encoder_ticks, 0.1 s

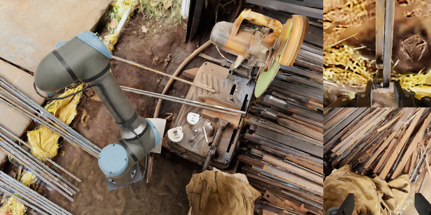R joints -73 -55 -112 -78 83 14, 375 -276 598, 47 0 -88, 2 -100 1, 88. L joints 21 -128 -112 -28 90 147, -77 792 86, 0 0 -100, -58 -81 0, 35. Camera 112 -20 1420, 12 35 -93, 94 -34 0
1223,1426,779,1159,2998,2210,88,2289,596,770,1726,3071,3716,35

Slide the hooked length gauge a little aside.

1223,1426,779,1159,2998,2210,88,2289,603,770,1719,3071,3716,0
